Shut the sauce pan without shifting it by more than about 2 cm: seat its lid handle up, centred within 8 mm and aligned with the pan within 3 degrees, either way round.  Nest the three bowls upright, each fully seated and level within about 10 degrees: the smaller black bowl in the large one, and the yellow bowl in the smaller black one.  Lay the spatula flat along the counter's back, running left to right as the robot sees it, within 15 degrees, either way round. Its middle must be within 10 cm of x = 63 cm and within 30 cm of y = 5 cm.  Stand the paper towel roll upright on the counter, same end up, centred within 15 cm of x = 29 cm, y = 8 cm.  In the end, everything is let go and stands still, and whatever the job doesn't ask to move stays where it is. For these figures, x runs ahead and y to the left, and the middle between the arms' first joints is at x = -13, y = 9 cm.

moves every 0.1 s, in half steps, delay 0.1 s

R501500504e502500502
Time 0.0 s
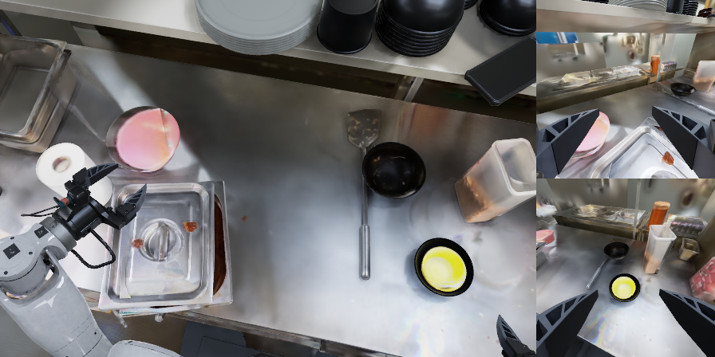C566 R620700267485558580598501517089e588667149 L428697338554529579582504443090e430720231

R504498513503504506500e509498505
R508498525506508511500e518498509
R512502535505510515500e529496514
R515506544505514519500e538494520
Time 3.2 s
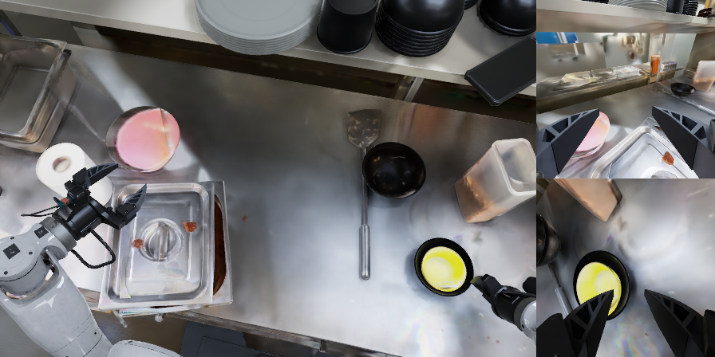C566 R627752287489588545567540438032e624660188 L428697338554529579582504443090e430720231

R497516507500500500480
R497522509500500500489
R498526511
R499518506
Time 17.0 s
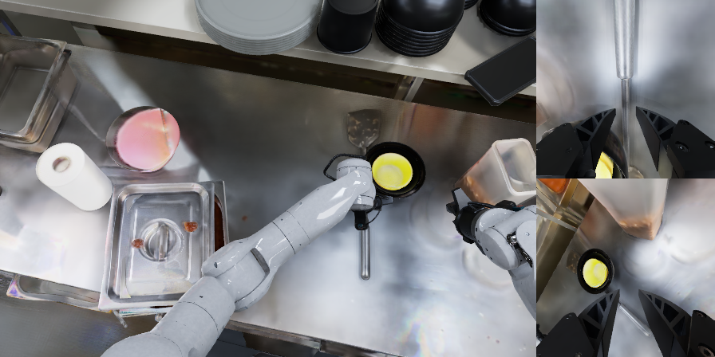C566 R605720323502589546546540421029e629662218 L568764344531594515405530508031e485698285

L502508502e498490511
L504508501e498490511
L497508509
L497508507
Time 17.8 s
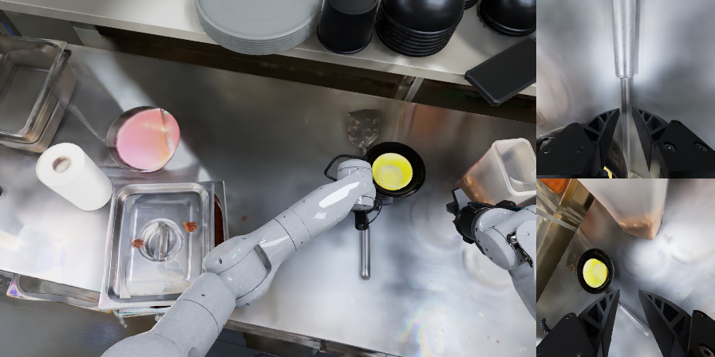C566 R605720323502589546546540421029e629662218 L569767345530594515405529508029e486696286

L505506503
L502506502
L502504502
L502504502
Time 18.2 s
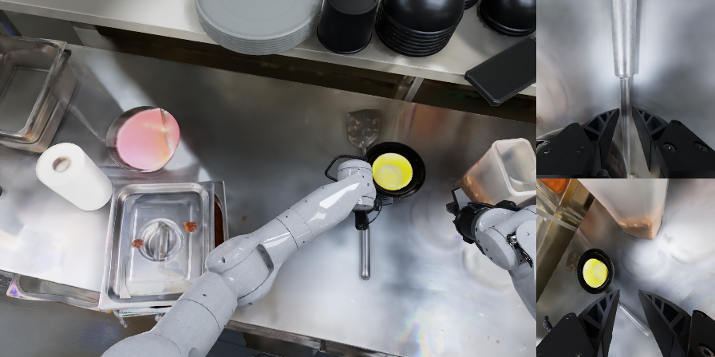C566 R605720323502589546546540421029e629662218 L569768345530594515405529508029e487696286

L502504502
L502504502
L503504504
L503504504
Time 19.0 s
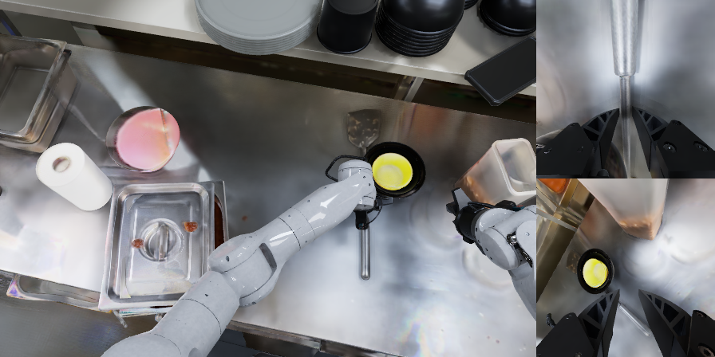C566 R605720323502589546546540421029e629662218 L571769345531594515405530509029e489694287

L495508505
L500500500500500500500
L500500500
hold
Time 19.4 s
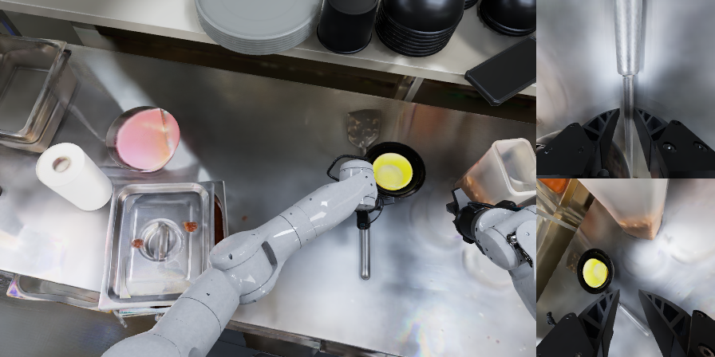C566 R605720323502589546546540421029e629662218 L571769346531594515405530509029e489693288

hold
L500500500500500500471
L500500500500500500471
L500500500500500500484
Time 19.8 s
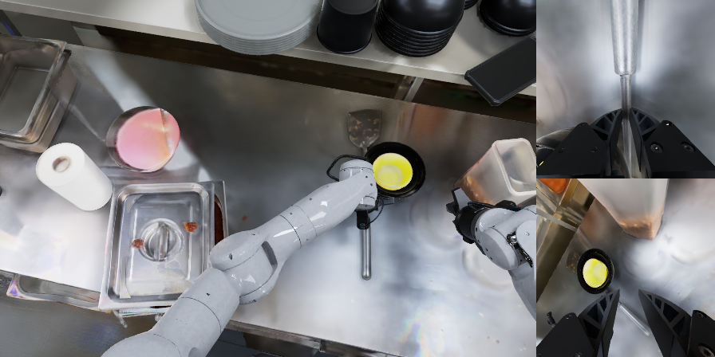C566 R605720323502589546546540421029e629662218 L571769346531594515405530509012e489693288

L500500500500500500489
L500500500500500500489
L500500500500500500489
L475484508
L450468518
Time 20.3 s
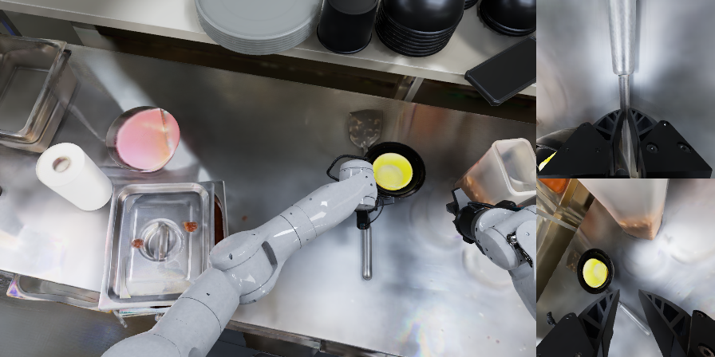C566 R605720323502589546546540421029e629662218 L568767347531594515405529510012e485694289

L435462525
L435460521
L438450520
L440446520
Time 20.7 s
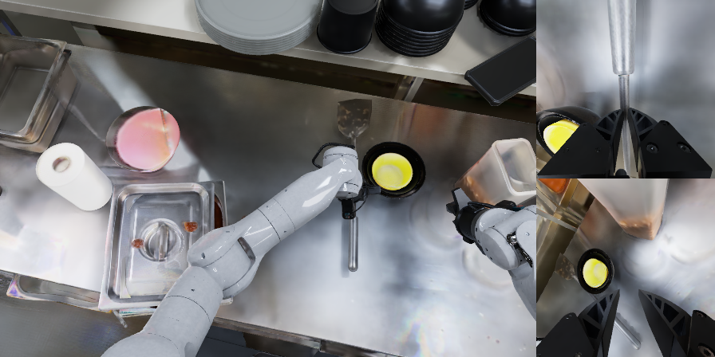C566 R605720323502589546546540421029e629662218 L557758351531594515405529510012e476696291

L443438522
L444434519
L466458514e460484519
L487482510e476486516
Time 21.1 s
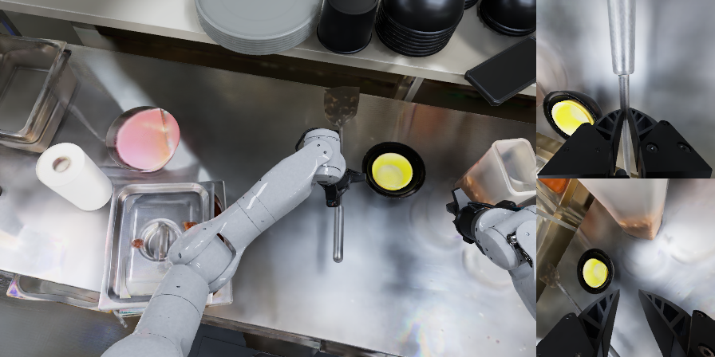C566 R605720323502589546546540421029e629662218 L548747353531594514405530509012e468696293

L495496507
L499496504
hold
hold
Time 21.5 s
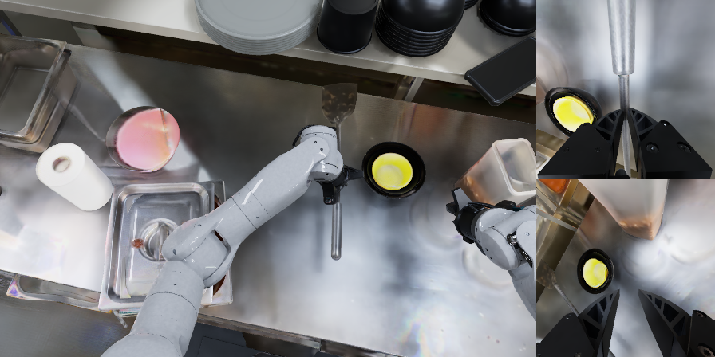C566 R605720323502589546546540421029e629662218 L547747354531594515405530509012e466695295

hold
L502500500500498498490e498498500
L506500501497494496490e498496502
L510500500495488495490e497490507
L513502504493482493490e496486511
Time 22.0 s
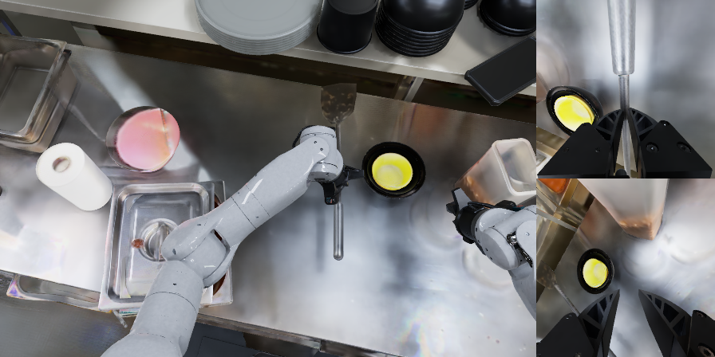C566 R605720323502589546546540421029e629662218 L549747354533593515405532504012e466694295

L514502510492476491490e494482513
L511502518492470489490e492480513
L508502527494466489490e490476516
L500504538494460489490e491474518
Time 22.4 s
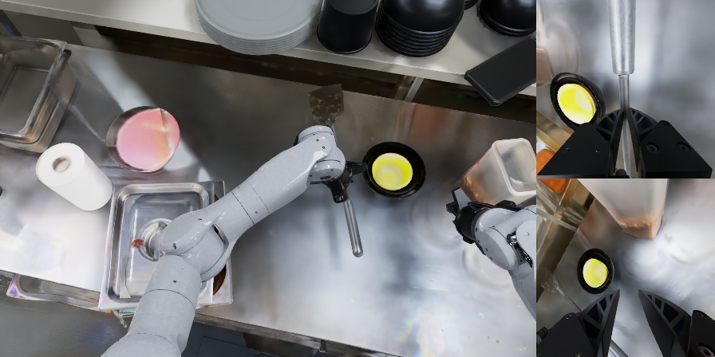C566 R605720323502589546546540421029e629662218 L552748356537591516410540482012e465690298

L490504550496456490490e491470518
L478502564499452492490e489468518
L466500577503450491490e489468518
L451498585507448493490e486468516
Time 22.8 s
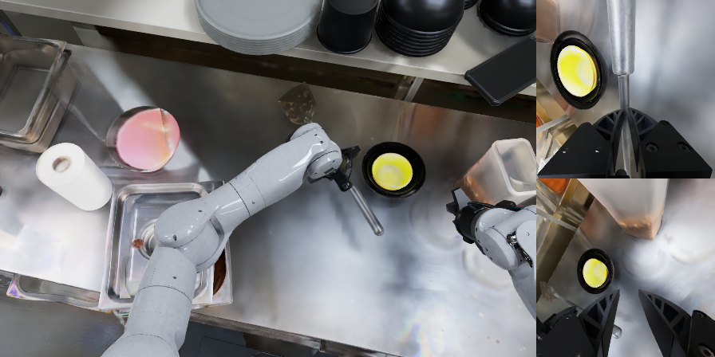C566 R605720323502589546546540421029e629662218 L550748368537589527425546452012e463685301

L436496590510446496490e486468514
L424492594512446500490e490468514
L416488591512448502490e492468511
L409484586514452502490e490472512
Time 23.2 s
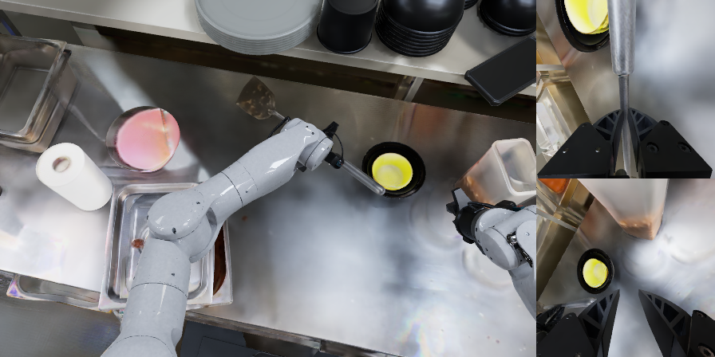C566 R605720323502589546546540421029e629662218 L533747388522585548452552429012e460678304

L407480578515456504490e487474510
L411480565515460504490e491478508
L426480553513468504490e493482505
L441484538509478505490e495486505
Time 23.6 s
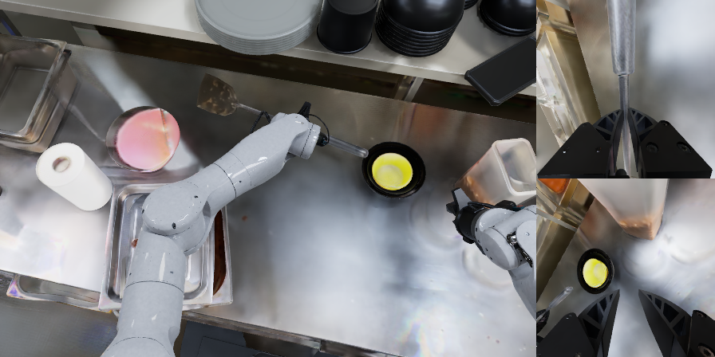C566 R605720323502589546546540421029e629662218 L519745398508581558469557424012e459675305

L463488524507486503490e496490503
L484494511504494501490e496496501
L492498503
L496498503
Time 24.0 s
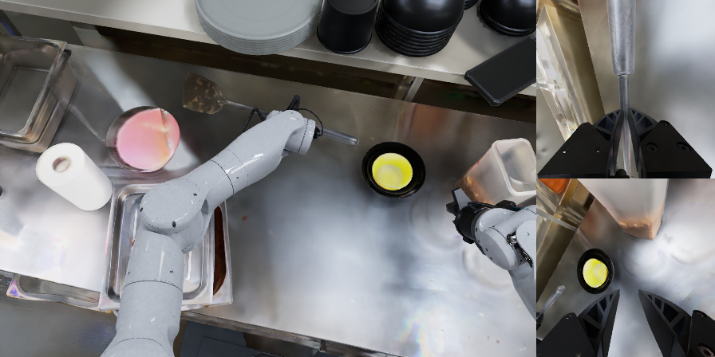C566 R605720323502589546546540421029e629662218 L515743401504580560472559424012e458673305

L496498503
L496500503
L496500503
L496500503
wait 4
L500512502e508504499
L501540506e523516494
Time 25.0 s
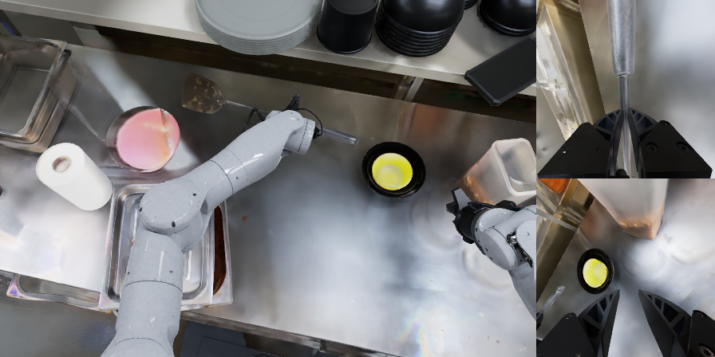C566 R605720323502589546546540421029e629662218 L514743402503579561473560425012e460675305

L506580501e542532487
L509610490e558544480
L505614483e561546476
L503598481e555540475
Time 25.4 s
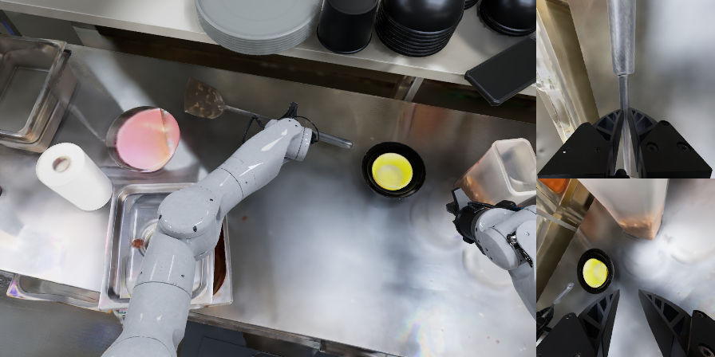C566 R605720323502589546546540421029e629662218 L514759404503578562472560425012e466679303

L503570481e539528479
L506536485e518514489
L506514489
L505508493
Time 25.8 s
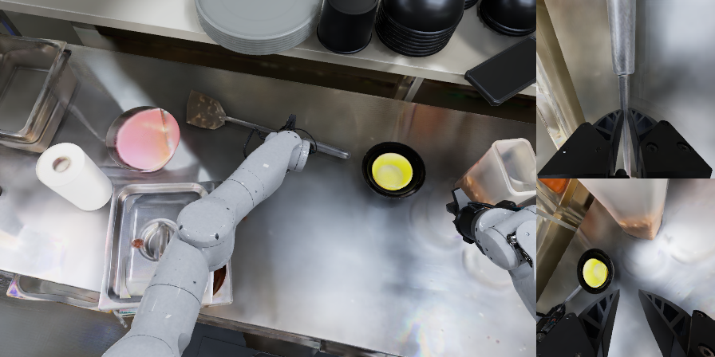C566 R605720323502589546546540421029e629662218 L514767402503579561472560425012e472683300

L503508493
L503508493
L505508493
L503506495
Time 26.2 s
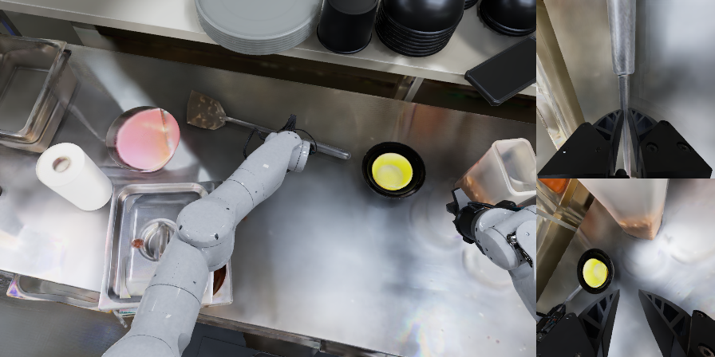C566 R605720323502589546546540421029e629662218 L514767402503579561472559424012e472683300

L504504497
L504502497
hold
hold
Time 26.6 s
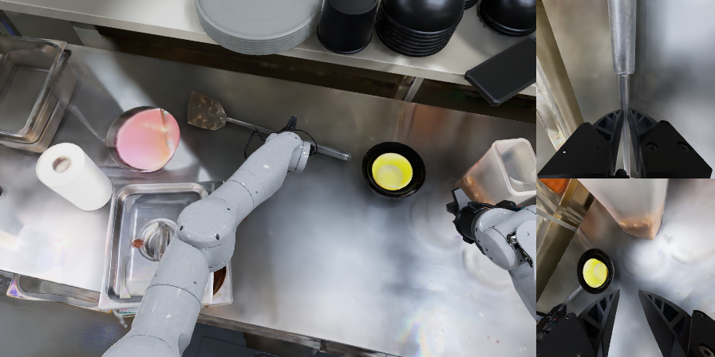C566 R605720323502589546546540421029e629662218 L514768401503579561472559424012e472684300

hold
L498500500498500500514
L498500500498500500511
L500498500500500500508
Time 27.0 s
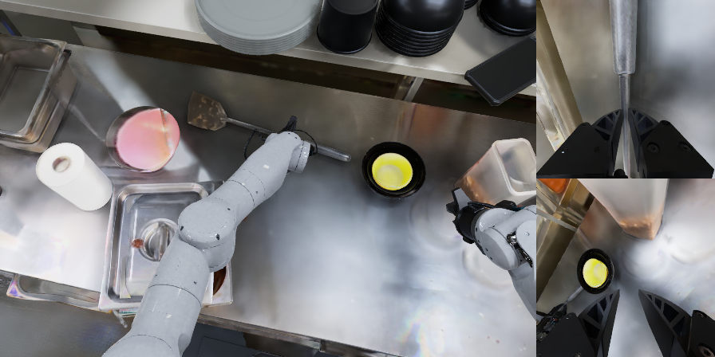C566 R605720323502589546546540421029e629662218 L514768401503580560472558424022e472684300

hold
hold
L496500503
L496482488
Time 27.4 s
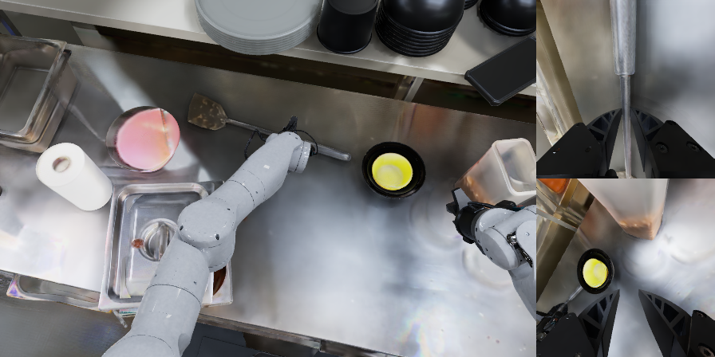C566 R605720323502589546546540421029e629662218 L514768401503580560472559424022e469683301

L502464473
L497452472502502500506
L492452475502500500506
L494458477500502500510
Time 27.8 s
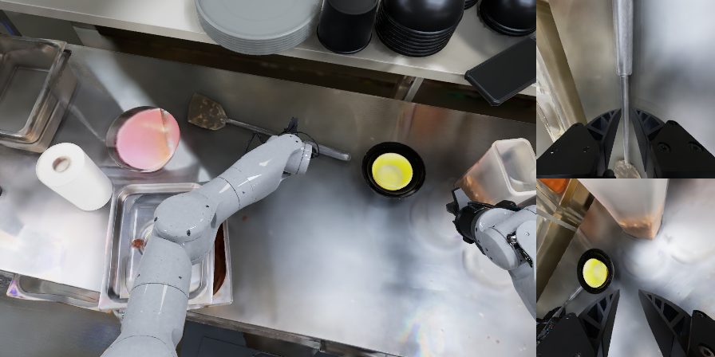C566 R605720323502589546546540421029e629662218 L514761395503580560473559424027e459681303

L496460478500502500507
L495462483502500502510
L495464483502500502507
L498468486500500500509
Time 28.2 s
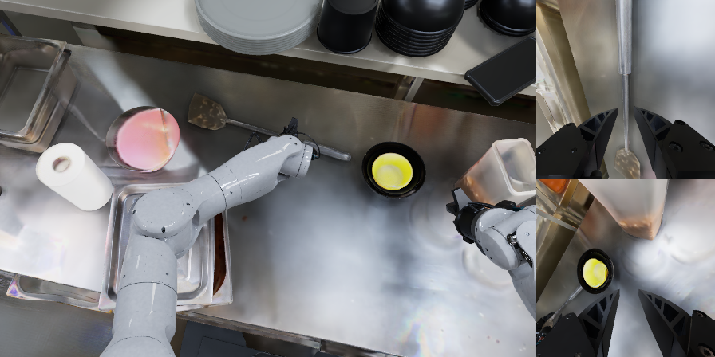C566 R605720323502589546546540421029e629662218 L514754390503580560473559424038e452678304

L496468490500500500506
L497472492502500500510
L497476494502500500507
L495480497500500502510
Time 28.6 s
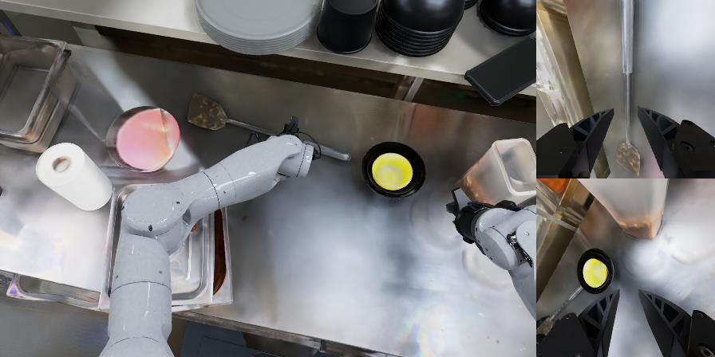C566 R605720323502589546546540421029e629662218 L514749388504580560473559424049e449675304

L496480501500500502507
L498486502
L498494502
hold
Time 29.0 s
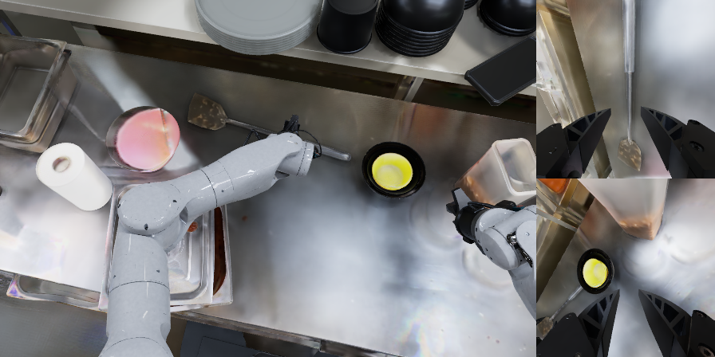C566 R605720323502589546546540421029e629662218 L513746388503580560473559424055e448674305

hold
L498496502500504502500e496496501
L497486507503510506500e492486503
L498470512508518509500e485470507
L495458517510528514500e479456508
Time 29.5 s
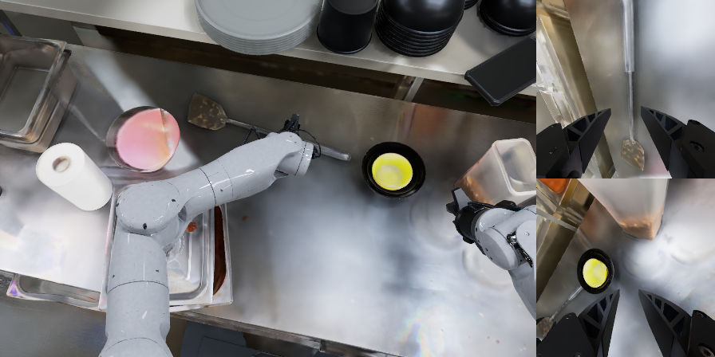C566 R605720323502589546546540421029e629662218 L513744389505579561465559427055e446670305

L486450516511536518500e473442507
L472446515510540525500e466430504
L457448509509542529500e462420500
L439454500505542532500e456414493
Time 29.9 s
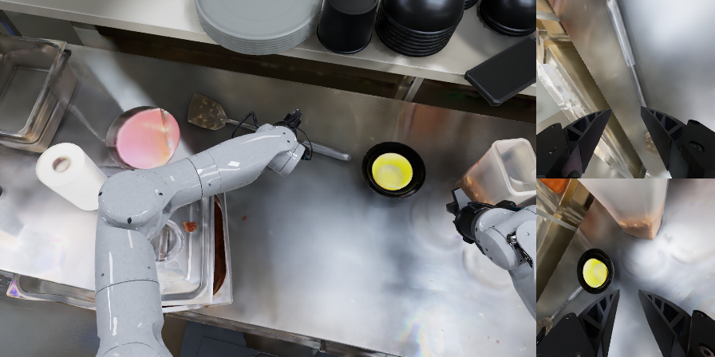C566 R605720323502589546546540421029e629662218 L510736390511577563437554445055e440658306

L417462489500542535500e451412486
L395470477494540537500e447410476
L373478464488536538500e444410467
L357486446482530535500e442416457
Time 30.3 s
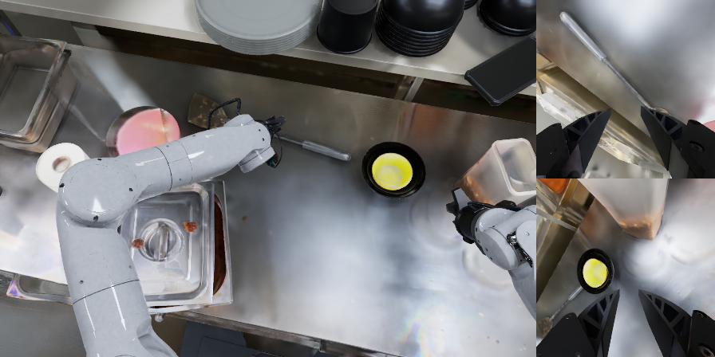C566 R605720323502589546546540421029e629662218 L491733384508583555411531466055e430642301

L348490428475526532500e439422449
L349496407470522527500e440432443
L355500392467518522500e441442437
L368504378462516516500e443452434
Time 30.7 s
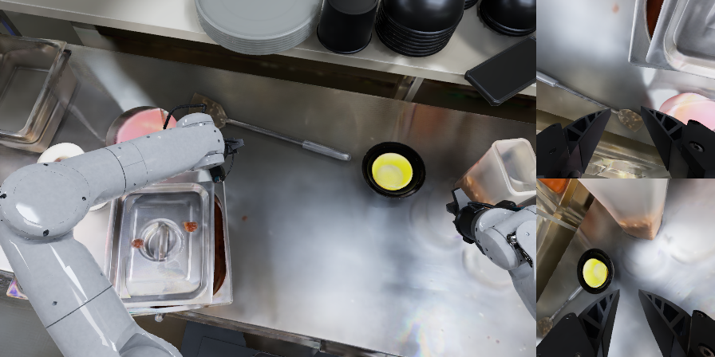C566 R605720323502589546546540421029e629662218 L461734364498594533402506479056e419629291

L389506368461514508500e447464436
L411506365462512502500e449474437
L432504367465510498500e454482441
L454502378469510495500e461490448
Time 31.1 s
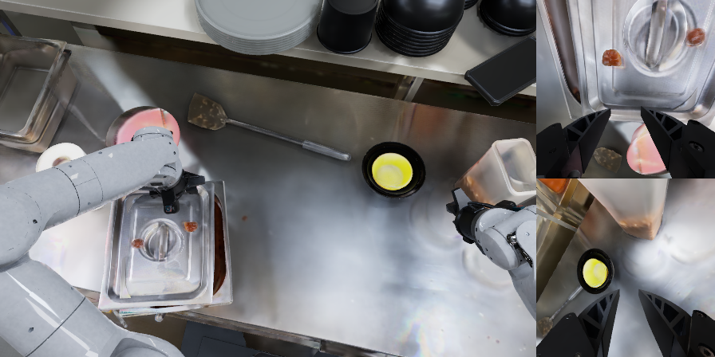C566 R605720323502589546546540421029e629662218 L441737335497600505401497489056e409623280

L470502391473508494500e466496455
L483502412477506494500e474500466
L491500433483506495500e482500475
L496498462491504495500e489500484
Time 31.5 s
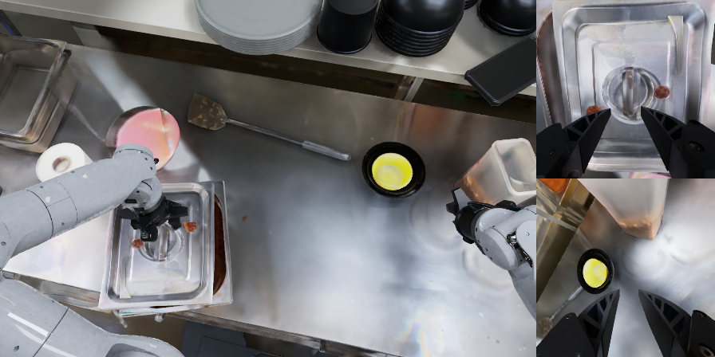C566 R605720323502589546546540421029e629662218 L437738315500599487400500495056e404622272

L500498486e495500493
hold
hold
hold
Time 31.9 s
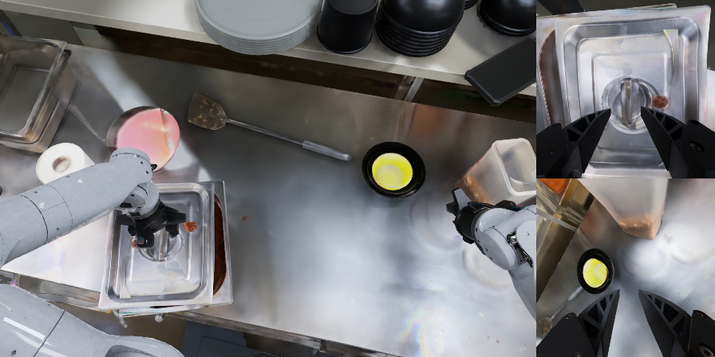C566 R605720323502589546546540421029e629662218 L437737315501599486400501496056e403622271

hold
L500504500498500500490
L498508500500500500491
L498512498500500500494
L497512496
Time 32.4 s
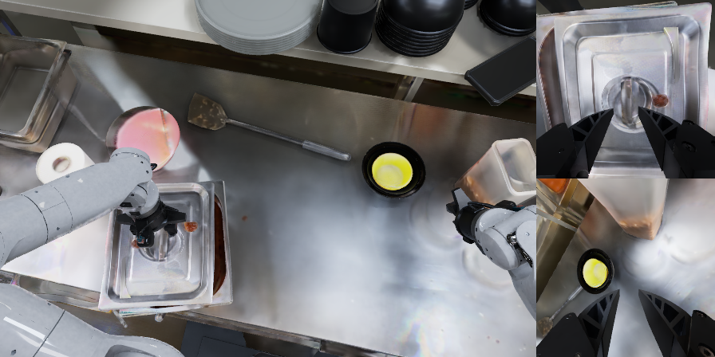C566 R605720323502589546546540421029e629662218 L436738315501599487400501496047e403622271

L497512496
L498512500e510498513
L498514500e512496514
L493510497
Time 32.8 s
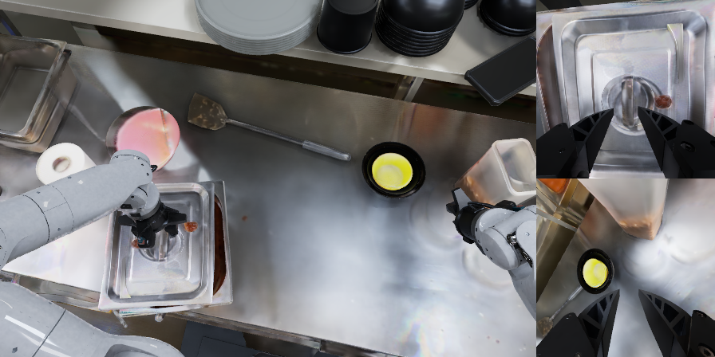C566 R605720323502589546546540421029e629662218 L437740315502599487400501496047e403623272

L495510495498498502489
L497510496498498502489
L497512496498500502494
L498512498
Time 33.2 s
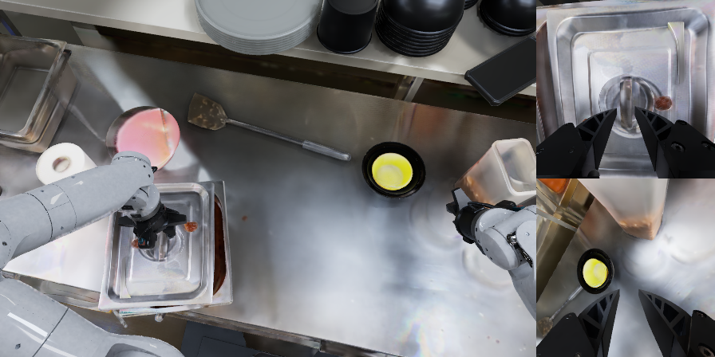C566 R605720323502589546546540421029e629662218 L436741315501599487400501495037e404623273

L498512498
L498512498
L500510498
L499510496
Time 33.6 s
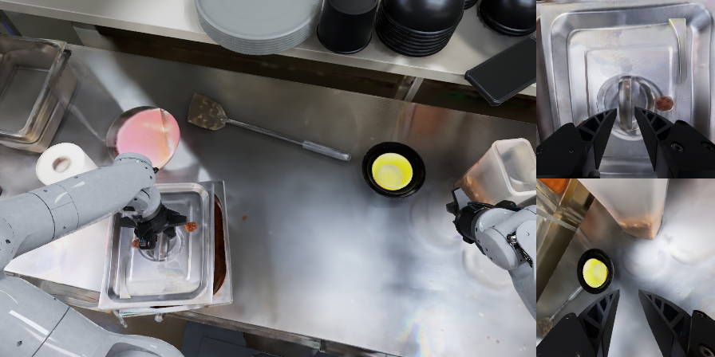C566 R605720323502589546546540421029e629662218 L436743315501599487400500495037e404623274

L499512496
L499512496e508500511
L499512496e510498511
L495510497
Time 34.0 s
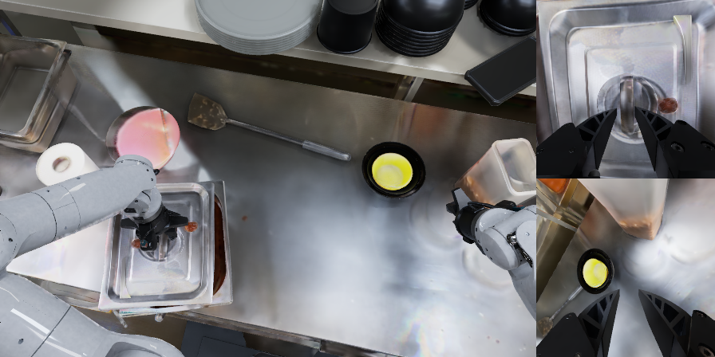C566 R605720323502589546546540421029e629662218 L436744315501599487400501495037e405624275

L495510497
L498508498
L498508498
L500508498
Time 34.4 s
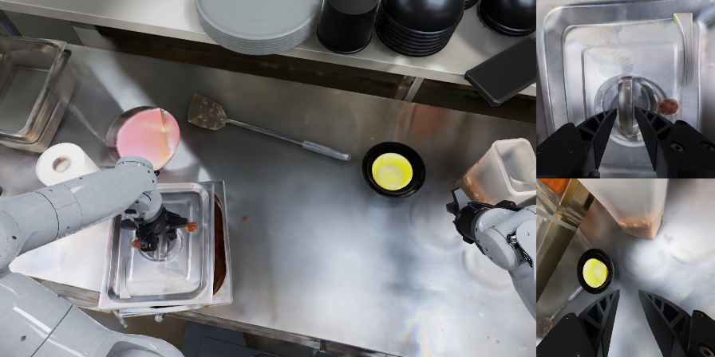C566 R605720323502589546546540421029e629662218 L436746314501599487400500495037e405624276

L500508498
L500508498
L497510496
L500500500
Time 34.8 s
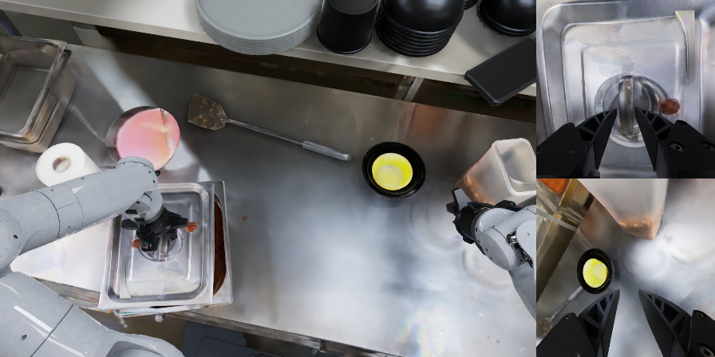C566 R605720323502589546546540421029e629662218 L436746315501599487400500496037e405624276

hold
hold
hold
hold
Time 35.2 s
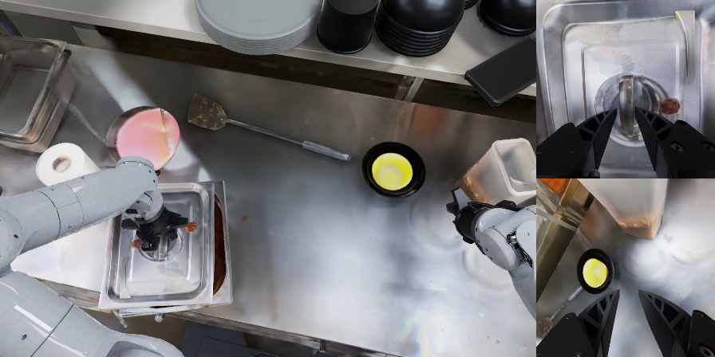C566 R605720323502589546546540421029e629662218 L436746315501599487400500495037e405624276

L500502498500500500463
L500502498500502500463
L500486500500500500477
L500470500500500502481
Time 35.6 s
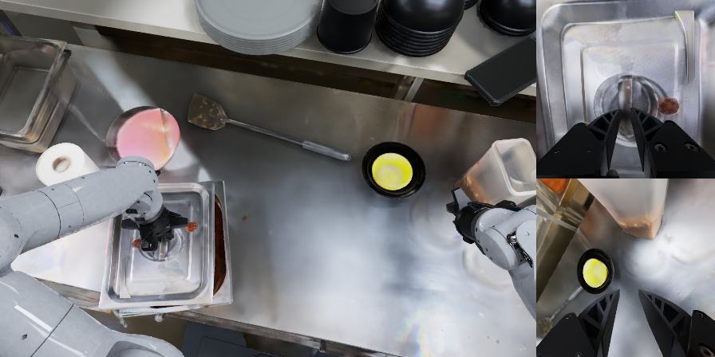C566 R605720323502589546546540421029e629662218 L436746314501599486400500495021e406623276

L501472504502500502480
L501484508502500500480
L501494504
L501496504
